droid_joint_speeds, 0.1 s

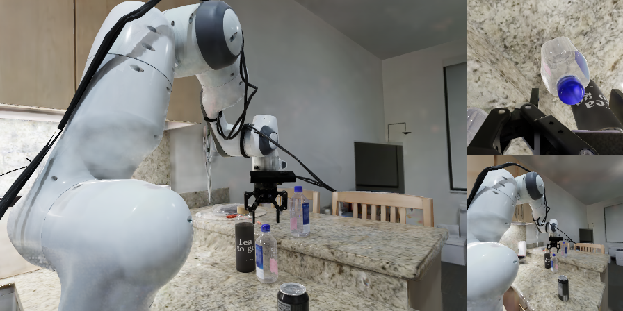R joints 13 16 7 -107 2 128 -27, 603 219 76, 5 7 -100, -73 69 1, 75. Camera -112 -338 274, 72 70 3, 70 -72 -3

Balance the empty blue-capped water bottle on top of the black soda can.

[0.00, 0.02, 0.00, -0.02, 0.01, 0.06, -0.01, 0.38]
